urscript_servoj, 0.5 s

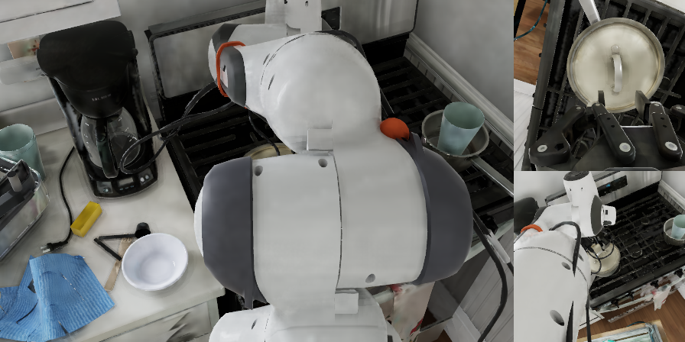R joints -15 -18 4 -137 0 120 49, 439 -94 241, 1 -1 -100, 87 49 0, 44. Camera -243 115 969, 64 -14 -76, -22 -98 -1
servoj([-0.2693, -0.3110, 0.0619, -2.3890, -0.0072, 2.0931, 0.8631])
rq_move(127)

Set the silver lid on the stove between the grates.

servoj([-0.2479, -0.2734, 0.0607, -2.4547, -0.0029, 2.1909, 0.8291])
rq_move(145)
